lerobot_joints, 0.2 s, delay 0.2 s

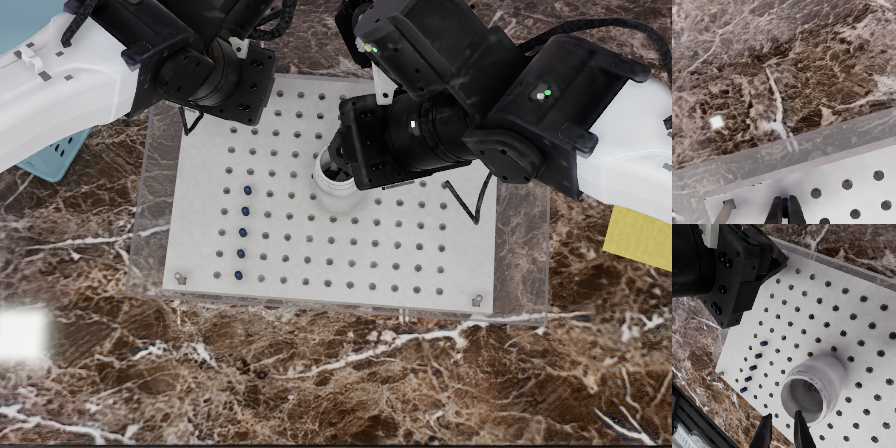R joints 55 108 88 -40 -12 37, 270 -5 146, 15 53 -83, 34 -82 -46, 13. L joints -41 121 92 -43 -7 -21, 370 99 52, 31 -13 -94, -34 -94 2, 5. Camera 0 -4 875, 27 1 -96, 0 -100 -1
{"right_j1.pos": 54.8, "right_j2.pos": 107.6, "right_j3.pos": 88.4, "right_j4.pos": -39.5, "right_j5.pos": -11.6, "right_j6.pos": 37.1, "right_grip.pos": 14, "left_j1.pos": -41.3, "left_j2.pos": 120.7, "left_j3.pos": 92.1, "left_j4.pos": -42.7, "left_j5.pos": -6.7, "left_j6.pos": -20.7, "left_grip.pos": 5}

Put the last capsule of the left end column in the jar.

{"right_j1.pos": 49.2, "right_j2.pos": 106.6, "right_j3.pos": 86.8, "right_j4.pos": -41.8, "right_j5.pos": 4.4, "right_j6.pos": 33.1, "right_grip.pos": 13, "left_j1.pos": -41.8, "left_j2.pos": 110.0, "left_j3.pos": 91.5, "left_j4.pos": -44.0, "left_j5.pos": -3.6, "left_j6.pos": -22.3, "left_grip.pos": 1}
